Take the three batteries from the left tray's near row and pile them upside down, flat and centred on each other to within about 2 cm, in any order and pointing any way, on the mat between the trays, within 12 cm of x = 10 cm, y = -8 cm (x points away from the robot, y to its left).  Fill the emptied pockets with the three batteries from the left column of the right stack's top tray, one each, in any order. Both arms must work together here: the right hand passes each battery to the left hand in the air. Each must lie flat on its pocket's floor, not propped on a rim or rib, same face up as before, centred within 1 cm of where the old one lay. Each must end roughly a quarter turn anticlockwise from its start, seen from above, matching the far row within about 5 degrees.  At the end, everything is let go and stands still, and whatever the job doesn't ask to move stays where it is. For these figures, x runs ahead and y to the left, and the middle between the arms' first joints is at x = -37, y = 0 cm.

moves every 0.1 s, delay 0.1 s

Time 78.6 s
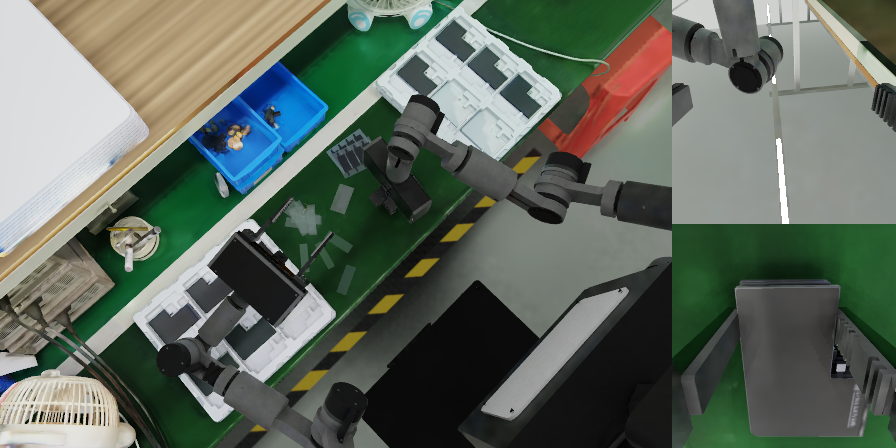C576 R530796335504600503442500581043e592735316 L490735311565473571425493566087e497740220

R500500500500500501514
R500500500500500500507
R500499500
R500494500
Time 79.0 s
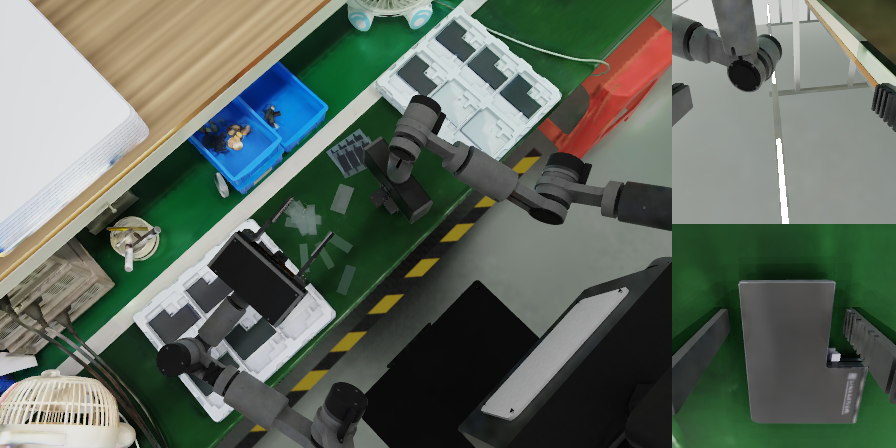C576 R530796335503600503442500581056e592735316 L490735311565473571425493566087e497740220

R500490500
R500489500
R500488500
R500488500
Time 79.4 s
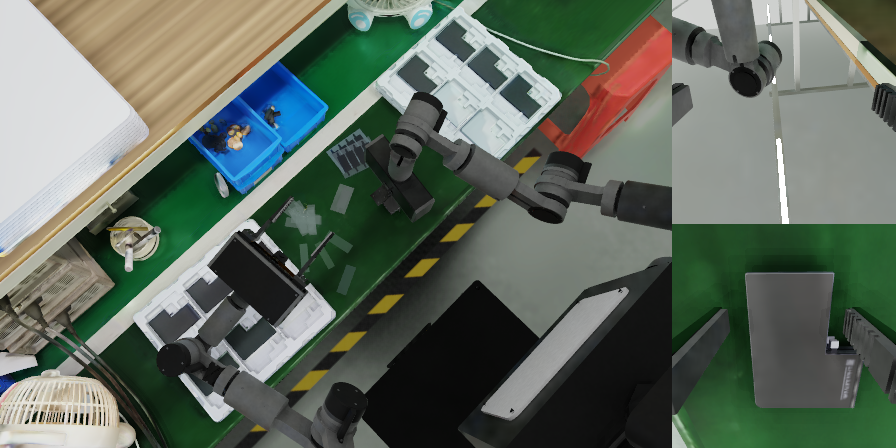C576 R531793335504600503442500581056e592735316 L490735311565473571425493566087e497740220

R500489500
R500494500
R499498500e498498496
Re498499496
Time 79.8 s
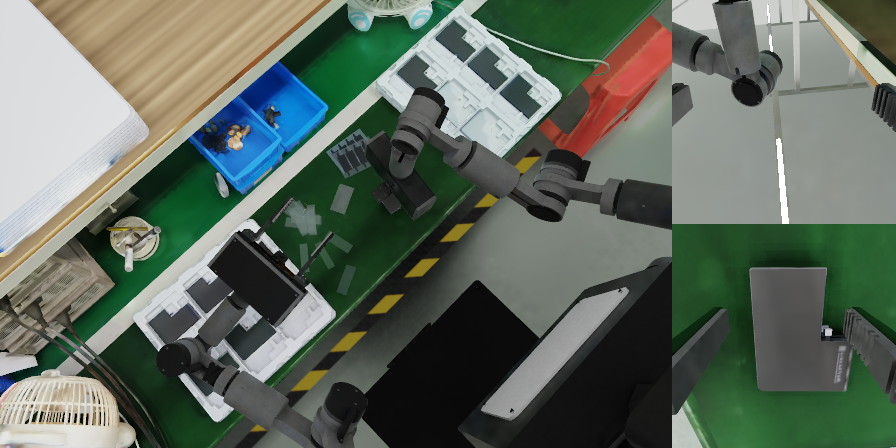C576 R530789335504600503442500582056e591734317 L490735311565473571425493566087e497740220

hold
hold
hold
R500500505500503501500e500500501
R499499517500511503500e502501505
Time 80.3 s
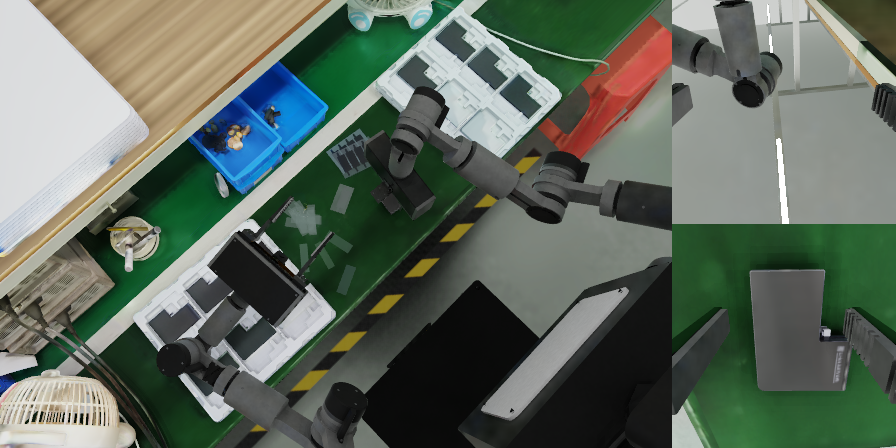C576 R530789336503600502442500582056e591733316 L490735311565473571425493566087e497740220

R499498534500522506500e505501510
R502497551501532508500e508502515
R507496563501539509500e510503518
R514495572501543510500e511503519
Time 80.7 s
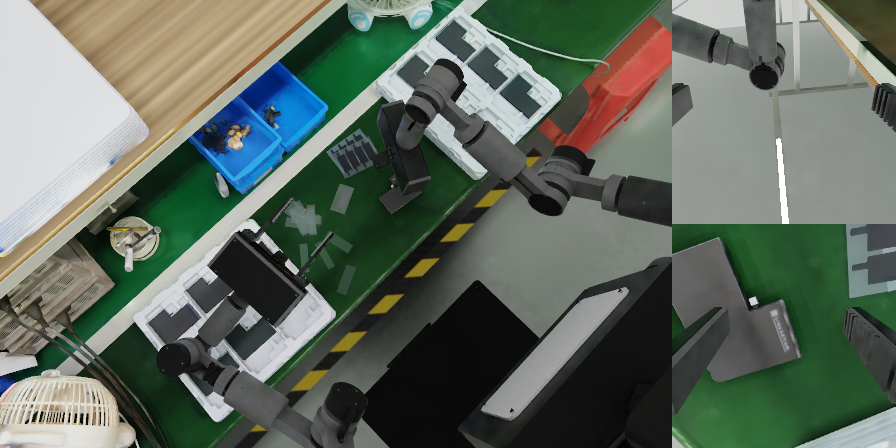C576 R530787352494600504478495597056e593734321 L490735311565473571425493566087e497740220

R522495578501545511500e513503520
R530495578501544510500e514503520
R536496573501541509500e513502519
R535496561501535508500e512502515
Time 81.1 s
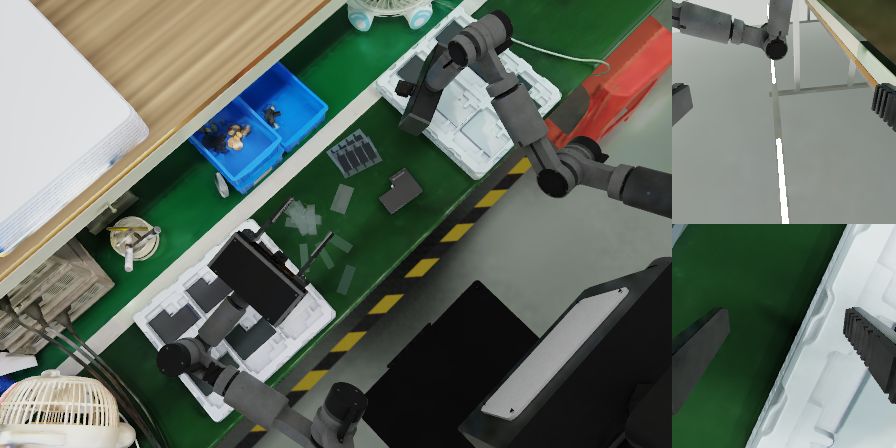C576 R540785385483598513544496590056e598735329 L490735311565473571425493566087e497740220

R530497545501526506500e509501511
R519498527500516504500e505500507
R508500510500506501500e502500503
R501500502
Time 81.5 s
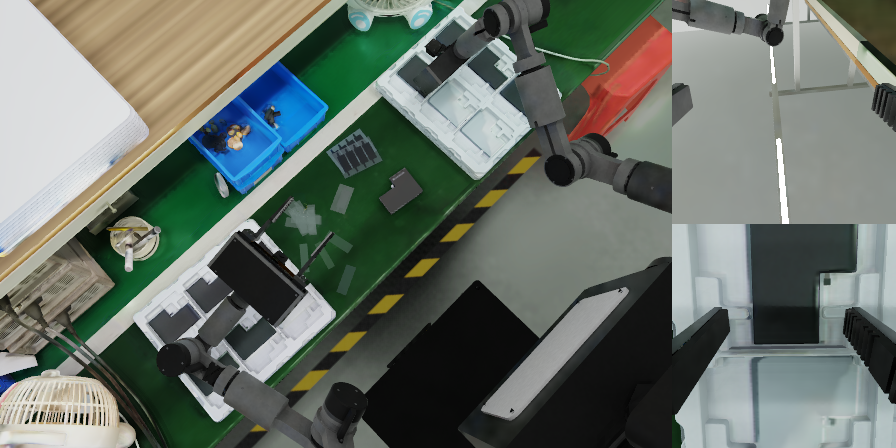C576 R551784403481596520572500569056e602735334 L490735311565473571425493566087e497740220

hold
hold
hold
R502504498 L500501500495501507500
R502507496500499500500 L501502500491502514500
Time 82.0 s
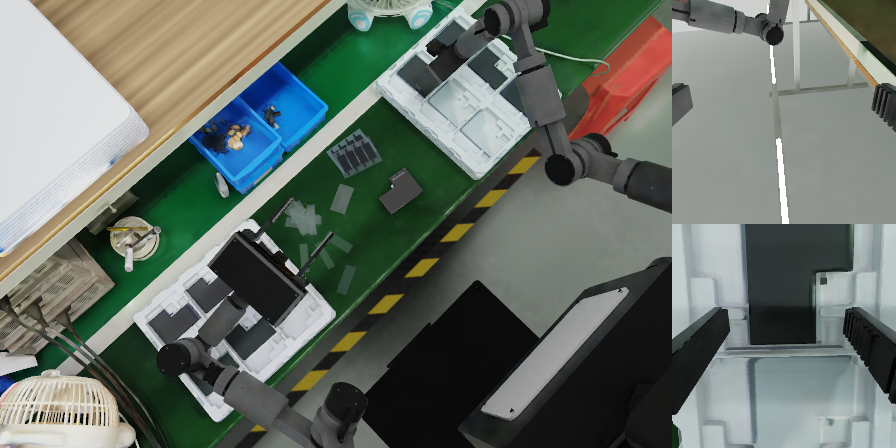C576 R551784403481596520572500569056e602736333 L490736310566475571426493567087e496740221

R502509495 L502503500490502516500
R502509496500499500500 L502503500490502516500
R501509497 L500502500490502516500
R500508498 L501503500490502516500
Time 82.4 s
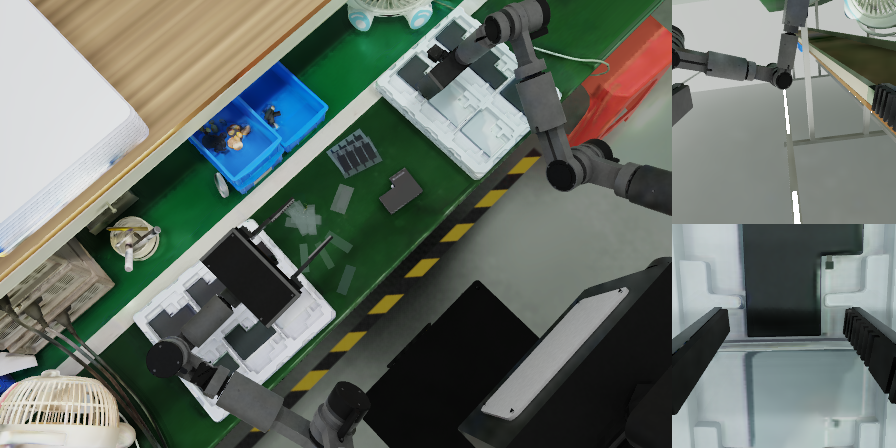C576 R552787401481596520572500569056e603738332 L489737310570503571430487570087e495739222

R500508499 L501502500490502516500
R500509500 L501502500490502516500
R500508500 L501502501490502515500
R500506500 L500502500490502515500
